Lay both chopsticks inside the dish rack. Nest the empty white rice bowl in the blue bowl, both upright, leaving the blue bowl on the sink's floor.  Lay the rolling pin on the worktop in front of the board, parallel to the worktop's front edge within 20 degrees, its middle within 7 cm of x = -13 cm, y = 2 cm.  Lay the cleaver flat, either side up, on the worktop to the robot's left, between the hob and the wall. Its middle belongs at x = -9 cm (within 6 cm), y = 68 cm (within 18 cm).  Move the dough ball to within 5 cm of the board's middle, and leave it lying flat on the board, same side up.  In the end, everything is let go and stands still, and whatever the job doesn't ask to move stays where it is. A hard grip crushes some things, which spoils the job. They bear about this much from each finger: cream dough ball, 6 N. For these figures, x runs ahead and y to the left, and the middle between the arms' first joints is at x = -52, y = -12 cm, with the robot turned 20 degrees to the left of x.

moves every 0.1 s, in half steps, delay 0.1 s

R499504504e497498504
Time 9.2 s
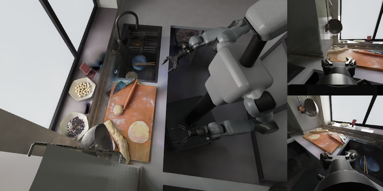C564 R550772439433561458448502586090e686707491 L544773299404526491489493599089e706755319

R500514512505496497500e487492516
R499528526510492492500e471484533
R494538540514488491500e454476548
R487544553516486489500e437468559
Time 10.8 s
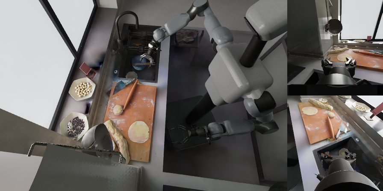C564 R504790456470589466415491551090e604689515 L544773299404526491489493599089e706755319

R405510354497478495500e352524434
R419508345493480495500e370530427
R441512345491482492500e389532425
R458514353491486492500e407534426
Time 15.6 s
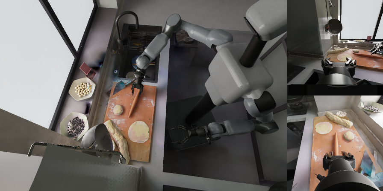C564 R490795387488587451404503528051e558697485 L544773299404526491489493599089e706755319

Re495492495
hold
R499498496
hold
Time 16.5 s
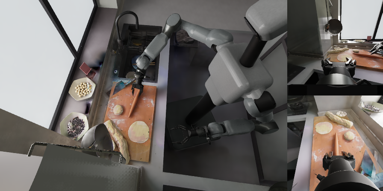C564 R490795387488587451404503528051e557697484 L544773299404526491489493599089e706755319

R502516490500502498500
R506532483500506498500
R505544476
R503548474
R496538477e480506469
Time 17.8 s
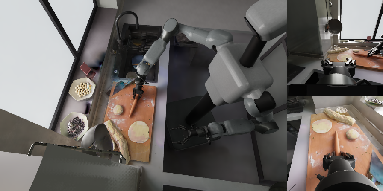C564 R490806380487587452405503531032e553700478 L544773299404526491489493599089e706755319

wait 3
R500478500
R500454500
R507430493
R515422489
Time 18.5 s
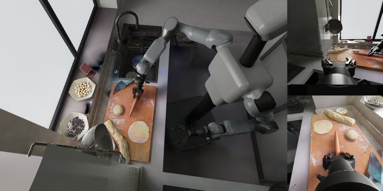C564 R491799381488587453405504531032e553697479 L544773299404526491489493599089e706755319

R548448475498496502490e509462518
R574474466500494502490e507468514
R606498460500490500490
R617502454500490500490
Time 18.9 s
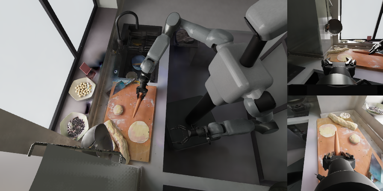C564 R501793376488587452404503529032e555692482 L544773299404526491489493599089e706755319

R624506453500490498490
R628506452498490498490e496490497
R622508453498490498490e490488488
R619510455500488500490
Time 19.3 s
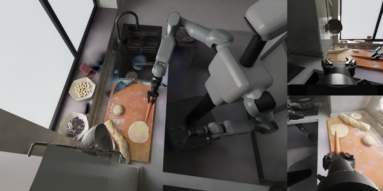C564 R527795367491587452403503523032e555693483 L544773299404526491489493599089e706755319

R594528460500492500490
R574552468498494498490
R540568482e475514460
R522572490e474512458
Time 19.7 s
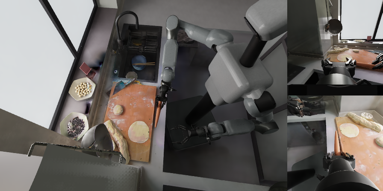C564 R540801360493586450402503519032e553695479 L544773299404526491489493599089e706755319

R504556501
R502538500
R502520500502500500519
R502506498502500500519
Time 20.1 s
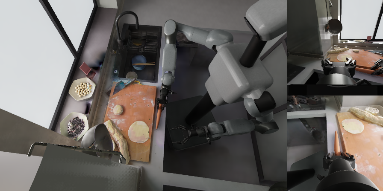C564 R541810360493587451402503519032e550697474 L544773299404526491489493599089e706755319

R502500498500500500516
R500500498500500500505
hold
hold
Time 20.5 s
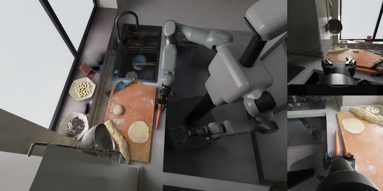C564 R541811360493587451402503519049e550697474 L544773299404526491489493599089e706755319

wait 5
R500478502
R500456502
R486424497498504500500
R476408497498508500500
R440424496497518504500e501452506
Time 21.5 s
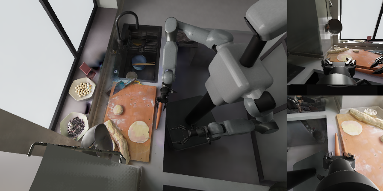C564 R541802360494587452402504520049e551693476 L544773299404526491489493599089e706755319

R413448497497526504500e494460491
R389476502499534504505
R378488500499538504505
R376494498500538502506
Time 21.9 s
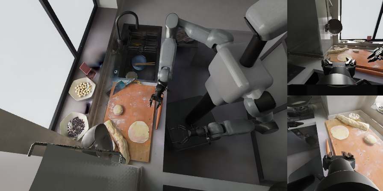C564 R523793359483587453408503540052e550688474 L544773299404526491489493599089e706755319

R376494496500540502500e477498454
R376492496499540504505e475496450
R376492496499538504500
R374492495498540502505
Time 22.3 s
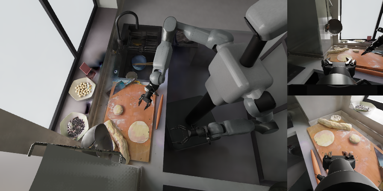C564 R495792358468586461426503567059e545689465 L544773299404526491489493599089e706755319

R376494496498540502500
R377494494499540504505
R379494494499540504500
R379494492500538502505
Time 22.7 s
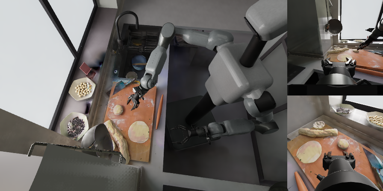C564 R473791357458586470446503584063e542692454 L544773299404526491489493599089e706755319

R379494492498538502500e482516405
R385504491500534502500
R394516491500530502500
R423534489500520502500
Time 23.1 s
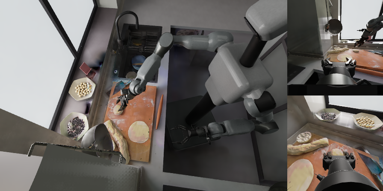C564 R448791356451585481469503595067e539696437 L544773299404526491489493599089e706755319

R445544487500510502500
R469538490
R482526496
R493512496
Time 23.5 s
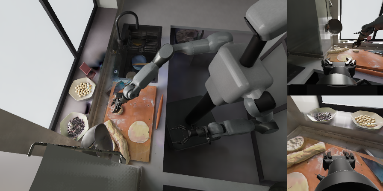C564 R438798354450585484476503597067e540703423 L544773299404526491489493599089e706755319

R496506499
hold
hold
hold
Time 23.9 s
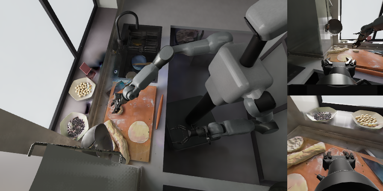C564 R437799354450585485476503597067e540704421 L544773299404526491489493599089e706755319

hold
R495518503
R493536503502498500500
R507540505
R518530504
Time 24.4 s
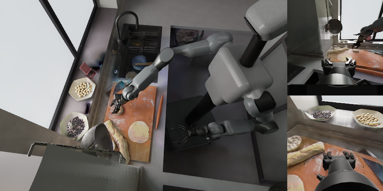C564 R437803354449585485475503597067e541706420 L544773299404526491489493599089e706755319

R531514500
R540506504
R551500492
R556500485
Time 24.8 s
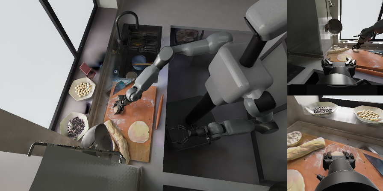C564 R444806354449585486475501597067e540706425 L544773299404526491489493599089e706755319

R562500478
R562500476
R562500476
R562500476e502510523
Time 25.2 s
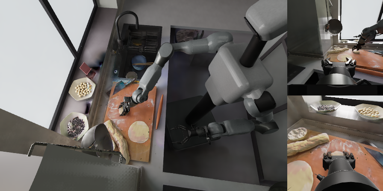C564 R455806350449585486475501597067e540705429 L544773299404526491489493599089e706755319

R555500478e502512519
R547504481
R527504489
R513502495
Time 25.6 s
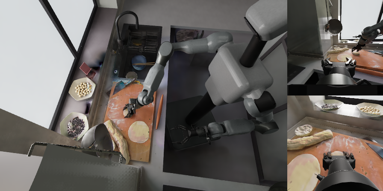C564 R464805346449585485474502597067e540706432 L544773299404526491489493599089e706755319

R504502501
R504502501
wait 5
R488486498
R476470495
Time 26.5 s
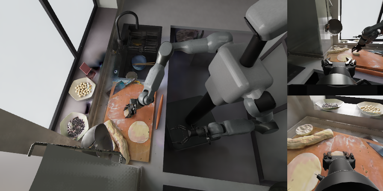C564 R464806347450585485475502597067e540705432 L544773299404526491489493599089e706755319

R480438498
R491416502
R501428535498494502500
R503448568498488500500
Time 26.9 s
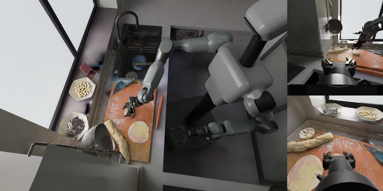C564 R463795347450585484474503596067e540701436 L544773299404526491489493599089e706755319

R502476611502486498500
R501488629502484500500
R505498640502482498493
R508498644503482496493
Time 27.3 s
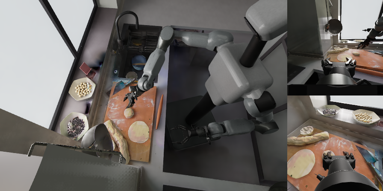C564 R466791365454586478462503592067e542695456 L544773299404526491489493599089e706755319

R506494642500484498492
R504494642500484498500
R506498642502484498494
R506498642502484498500
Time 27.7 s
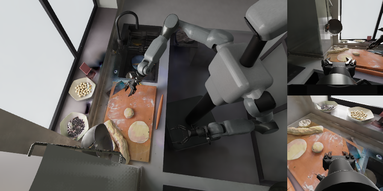C564 R470791394460587472447503585057e553689479 L544773299404526491489493599089e706755319

R509500637502484498494
R505500636502486498500e553470562
R498516604502490498500e527476530
R483528574502494500500
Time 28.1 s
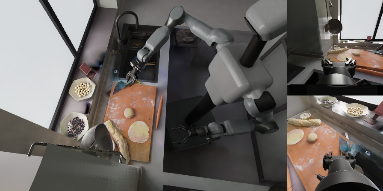C564 R472793418465588468438504578052e561686490 L544773299404526491489493599089e706755319

R486532530
R487532512
R495518497
R496508499
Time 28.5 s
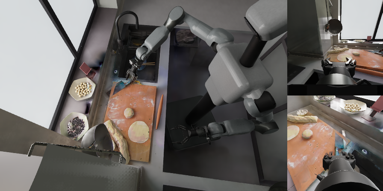C564 R471799421466588467436504577052e561686490 L544773299404526491489493599089e706755319

hold
hold
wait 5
R489512492502502500500
R480528486502506500500
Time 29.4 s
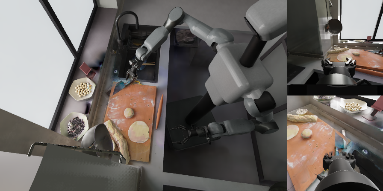C564 R470799421466588468437504577052e560687489 L544773299404526491489493599089e706755319

R479536482
R481534482
R481520484
R481510482
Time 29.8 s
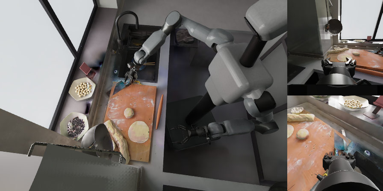C564 R466805419465588469438503579052e556689484 L544773299404526491489493599089e706755319

R488502487500500500460e486494481
R495500493500500500460e492492488
R500498498500500500460
R498498500500500500471
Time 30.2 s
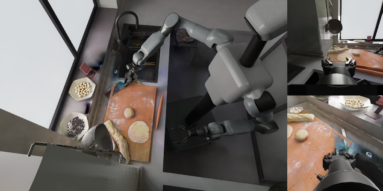C564 R464806417465589469438503579030e554689481 L544773299404526491489493599089e706755319

R498498500500500500470
R498498500500500500470
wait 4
R502478498
R506460499
R512444490500504502490
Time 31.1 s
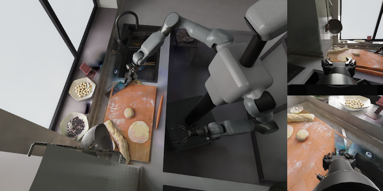C564 R464804417466589470438503579030e554688481 L544773299404526491489493599089e706755319

R519440486500508502490
R535456456498514502490
R543474439498522502490e500484498
R563492419496528499490e487492481
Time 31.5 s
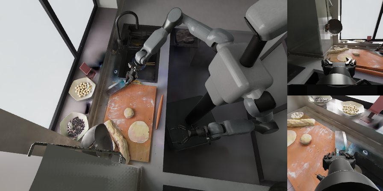C564 R468795413462589474447502585030e556685484 L544773299404526491489493599089e706755319

R569496410498530500490
R575498401498530500490
R575500399500532500490
R577502399500530500490
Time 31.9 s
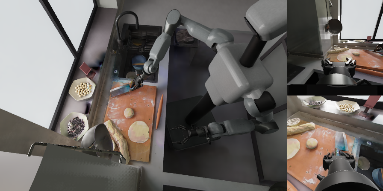C564 R479794397456588484470503595029e552685478 L544773299404526491489493599089e706755319

R578502395498530500490
R577502399498530498490
R575502403498528498490
R560514416498520500490
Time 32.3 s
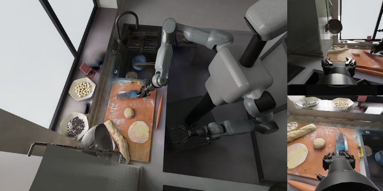C564 R493794378453588497499503600029e544690461 L544773299404526491489493599089e706755319

R549528430500514500490
R531546459500508498490
R520554473
R510548492
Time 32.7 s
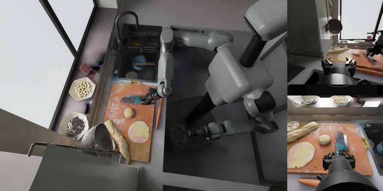C564 R498799369453588499505504600029e541695450 L544773299404526491489493599089e706755319

R507538497
R504520499500500500521
R502510500500500500521
R502504500500500500519
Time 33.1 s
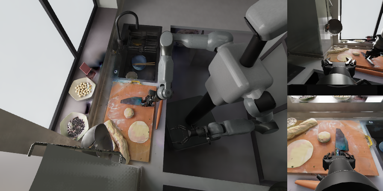C564 R499805368453588499505504600037e541699448 L544773299404526491489493599089e706755319

R504504501500500500506
R504504501
R504504501
R504502501
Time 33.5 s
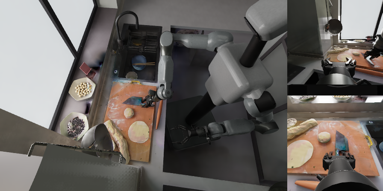C564 R499805368453588499505504600049e541698448 L544773299404526491489493599089e706755319

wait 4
R504478501
R508454500
R511420504 Le503494474
R512400511 Le504492468
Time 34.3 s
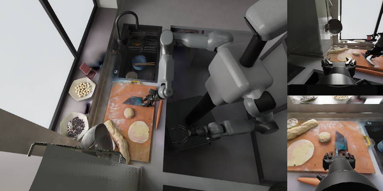C564 R502798369453589500505503600049e541695452 L544773298404525490488493599089e706755318

R507416544498498500500 L495504513499502496500
R501442574 L490506520502502492500
R497476618498500500500 L479504534500504488500
R495494638 L473506544499504484500e454526464
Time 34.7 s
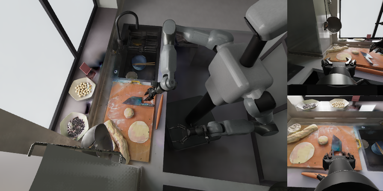C564 R503786378454589498503504600049e545688463 L543776302405531492490494599089e703756315

R497504655498500500500 L463506560500506478500e432538462
R498504653 L457508571501508474500
R497504655498502498500 L452504576501508474500
R497502655496502497500 L456512575495512473500
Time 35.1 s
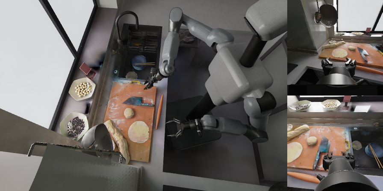C564 R503787409454589495499505600049e563685490 L534778315412548496492492599089e682759297

R496502654 L461526574493512466500e283438312
R497502656498504500500 L461530572491510465500e282442379
R500504653496502499500 L458524565492508470500e304454442
R497504656 L457522561493508474500
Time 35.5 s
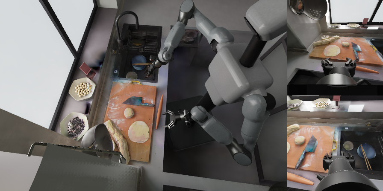C564 R503788433455589492496507600049e583686507 L527783331423564502497494600089e650753271

R497514656498504500500 L458524559495506474493
R496522650496502499500 L458526557495504474493e367470520
R499538645 L457524553494502478489
R500548641498504500500 L459526551496502481492
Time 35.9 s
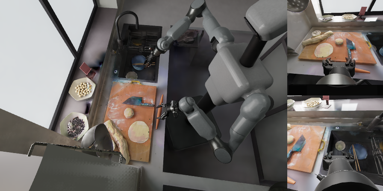C564 R502792464455589489495510599049e605690516 L517787349437577505502495600081e618748276

R507566626498500498492 L461530553497500483486e412478543
R509578620498500498492 L458528549495498487490
R509588610498500498489 L460530549494500489483
R507592606499500496493 L463532550496500489488e431472547
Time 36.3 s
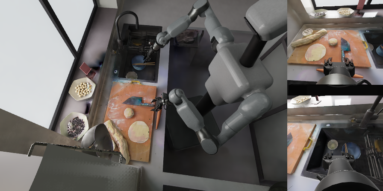C564 R502805485455588485493513599041e607690516 L508791364444582507504494600065e601745286

R503594586501498496493 L464540538496498491486e436462534
R496594573 L460544525493498493492
R491590545 L471550504493498495494
R488586530503496495500 L478548489495496497500e475472503
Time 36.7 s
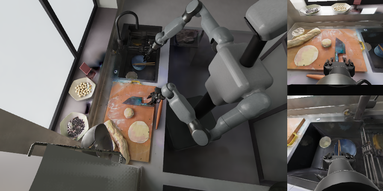C564 R501823499455588485494514599034e595690512 L501798375447585508505494600051e591740294

R489566514503496496500 L488538479496496497500e476462485
R492548511 L491526474495496497500
R498524502 L497518473495496497500
R500508502e498510498 L500514478e496488489
